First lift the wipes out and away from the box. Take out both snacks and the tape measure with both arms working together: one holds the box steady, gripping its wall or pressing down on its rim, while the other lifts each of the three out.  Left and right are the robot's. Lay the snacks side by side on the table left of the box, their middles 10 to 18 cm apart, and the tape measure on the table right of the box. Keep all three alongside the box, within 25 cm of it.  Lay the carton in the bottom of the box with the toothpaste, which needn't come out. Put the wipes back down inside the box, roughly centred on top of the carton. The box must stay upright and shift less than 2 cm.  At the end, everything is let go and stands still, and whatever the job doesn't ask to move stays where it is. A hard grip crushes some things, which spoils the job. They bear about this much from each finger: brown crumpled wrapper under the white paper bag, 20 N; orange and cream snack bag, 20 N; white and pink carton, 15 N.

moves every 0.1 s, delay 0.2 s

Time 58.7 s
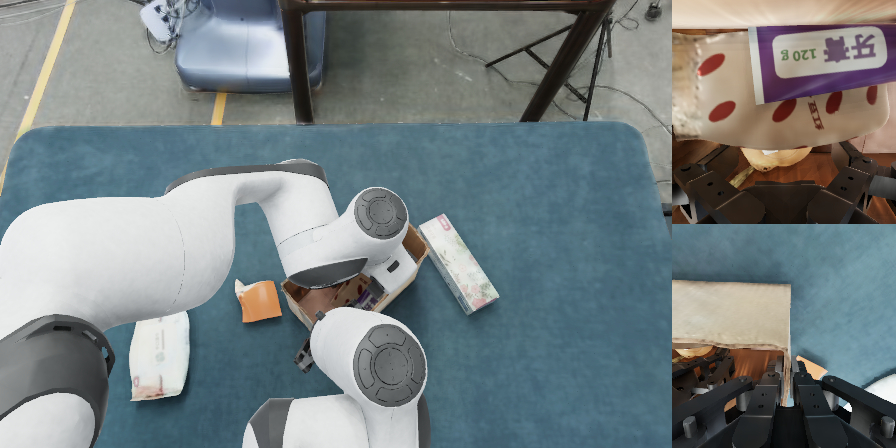C567 R489688283477594526430503429005e538554193 L504716320494599514427505432085e431585255

L499513508502497500500
L499513508502497500500
L499513508502497500500
L499513508502497500500
L499513508502497500500
L499513508502497500500
L499513508502497500500
L499513508502497500500
L499513508502497499500
L499513508502497499500
L499513508502497499500
L500508506501498499500
L500504505500499498500
L501499504499500497500
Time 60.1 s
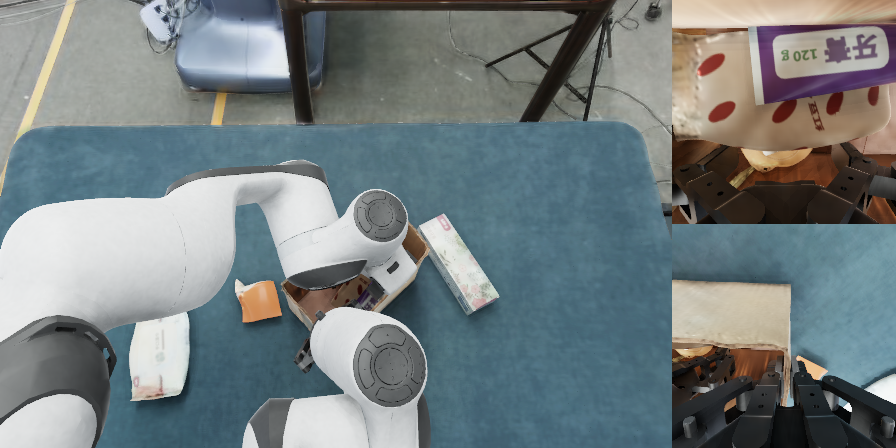C567 R489688283477594526430503429005e538554193 L504716320494599514427505432085e431585255

L501495503498500497500
L503492502497501496500
L504489502497502495500
L505491502496502494500
L505493503496502493500
L504497503497501493500
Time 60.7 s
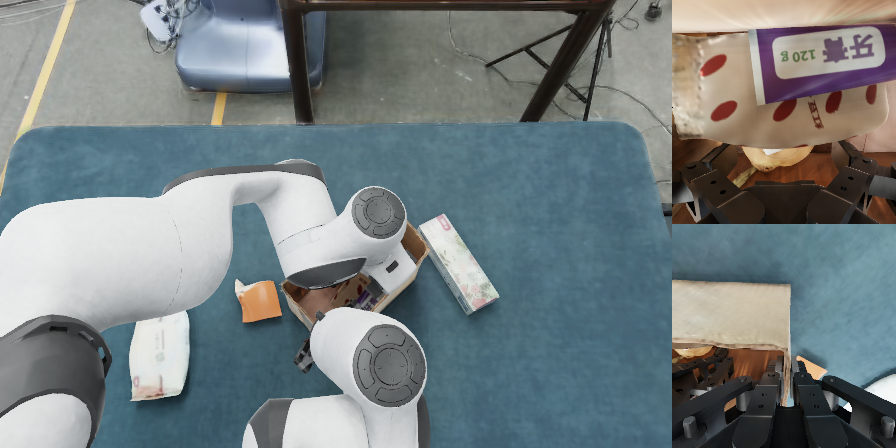C567 R488688282477594526430503429005e538554193 L504714320496599513425505434085e430585255

L505500504497501493500
L504503504498500494500
L504504503498499495500
L504505503499499496500
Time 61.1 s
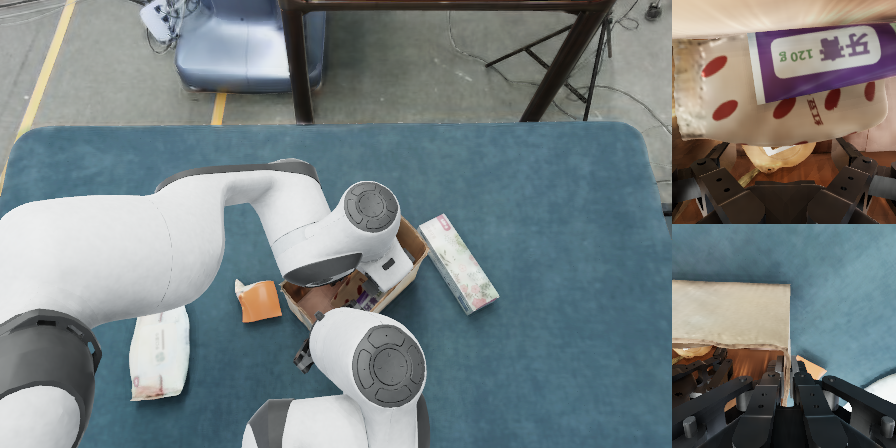C567 R488688282477594526430503429005e538554193 L504715320499599511423506436085e428586255

L504506504499499496500
L503507504499499497500
L502509505500499497500
L502507506500499497500
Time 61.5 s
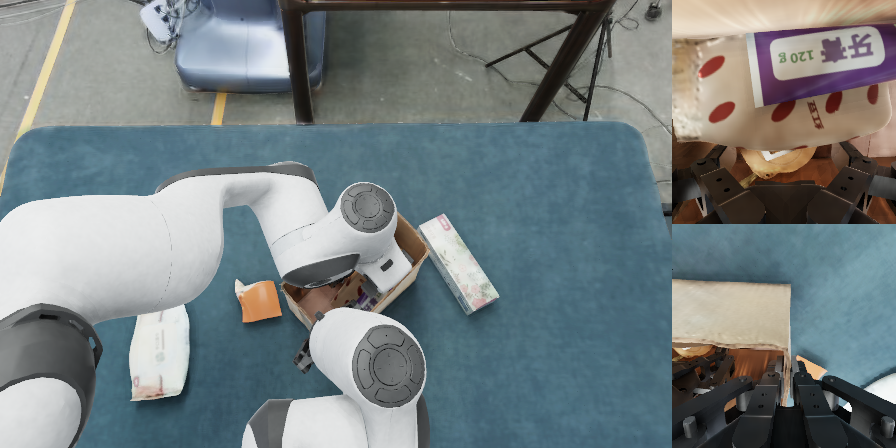C567 R488688282477594526429503429005e538554193 L505717319500600510423506436085e428587256

L502506506
L503504506
L503502506
L503501507
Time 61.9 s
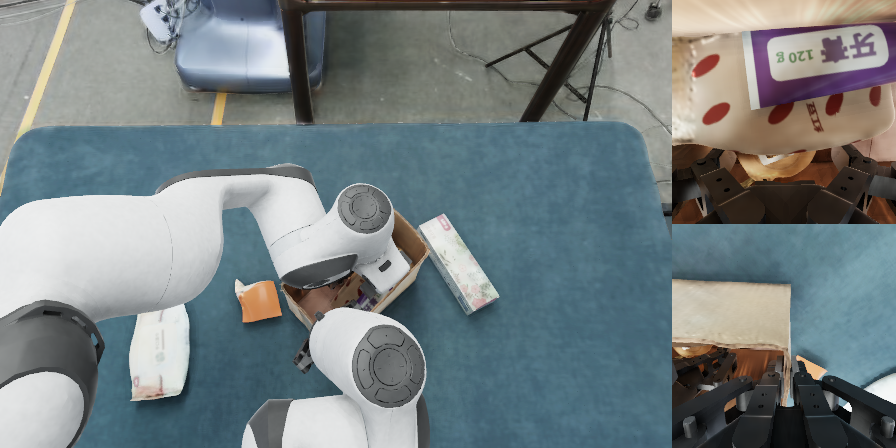C567 R488688282477594526429503429005e538554193 L504718319501600509424506436085e428587257

L503501506
L503500506
L502499506
L502498505
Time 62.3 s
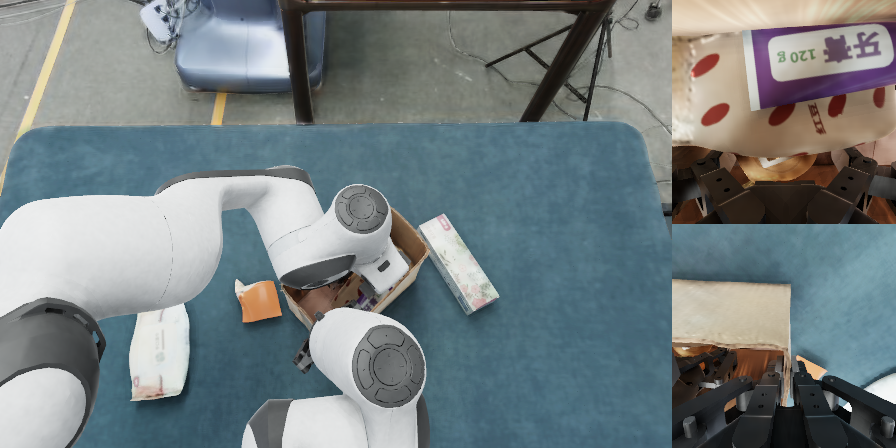C567 R488688282477594526429503429005e538554193 L505719319502600509424508435085e428588257

L502498504
L501497502
L500498501
hold
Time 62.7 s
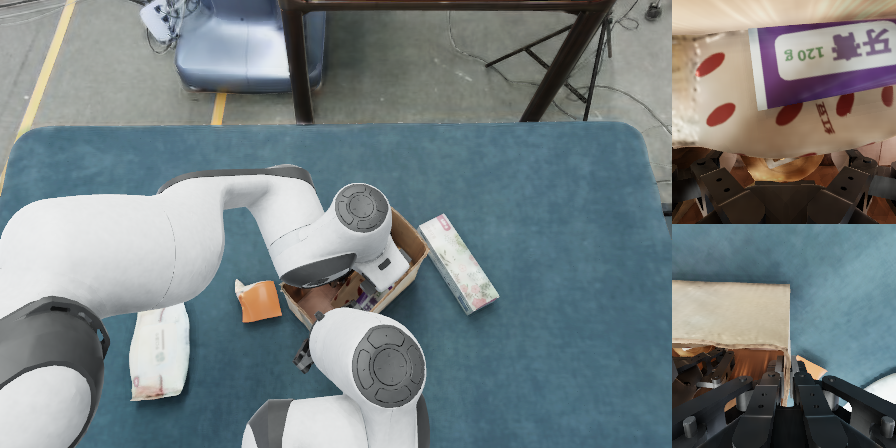C567 R488688282477594526429503429005e538554193 L506719320503599510424508436085e428588258

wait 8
L495498495498498503500
L490497491497497506500
L485495487494495511500
L482494482492494515500
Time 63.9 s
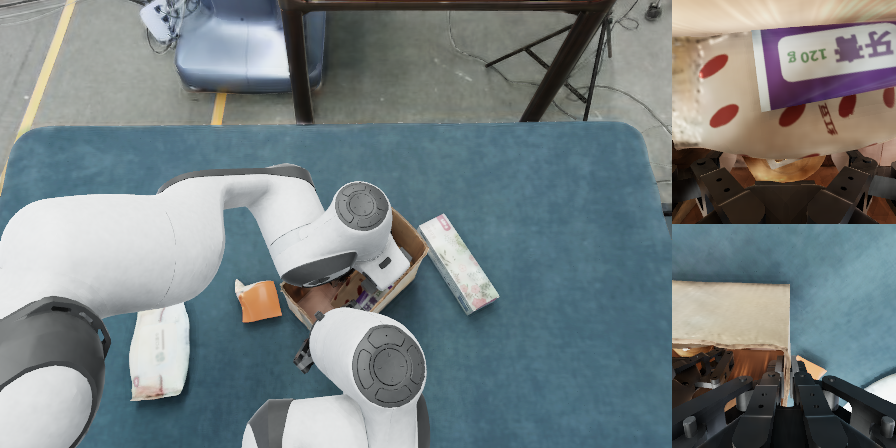C567 R488688282477594526430503429005e538554193 L505719320502600509425507434085e429588257

L481491480491494517500
L481490479490495517500
L479490478490496516500
L478490477489497515500
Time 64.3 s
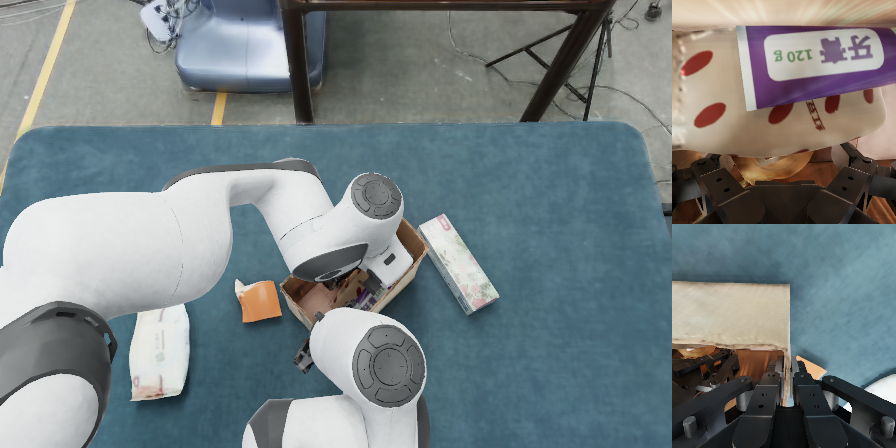C567 R488688282477594526430503429005e538554193 L501718317489599500429492430085e431588257

L477490476489498514500
L476490475488499514500
L479491477489499512500
L482493478491499511500
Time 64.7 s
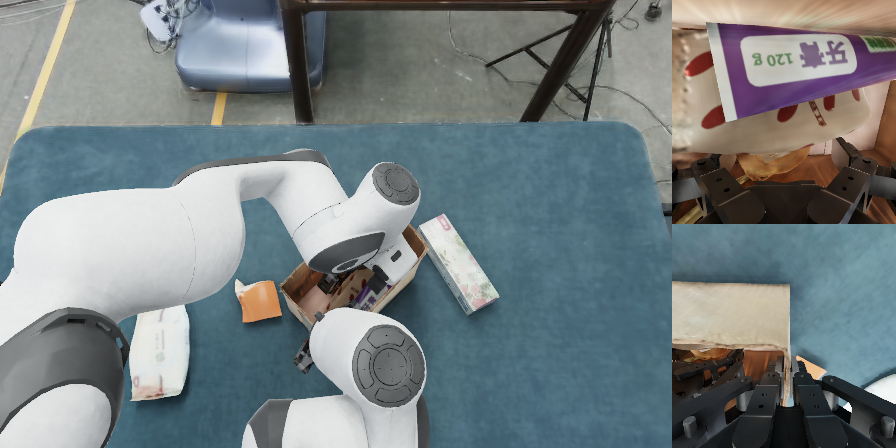C567 R488688282477594526430503429005e538554193 L497716313478597490433478429085e433588257

L486495481493499508500
L488498483494500507500
L489499484495500505500
L489500484496500505500
